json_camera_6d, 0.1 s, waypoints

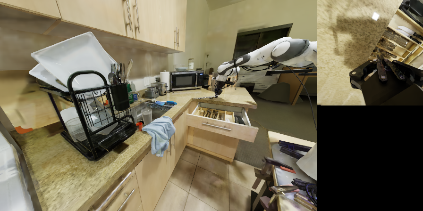R 623 -94 1071, -11 93 34, -11 33 -94, 6. Camera 382, -5 -93 -36
{"arm": {"position": [0.623, -0.094, 1.071], "rotation": [0.988, 0.144, -0.061, -0.106, 0.326, -0.939], "gripper": 0.006}}

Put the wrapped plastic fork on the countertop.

{"arm": {"position": [0.675, -0.113, 1.095], "rotation": [0.939, 0.228, -0.257, -0.324, 0.345, -0.881], "gripper": 0.000}}
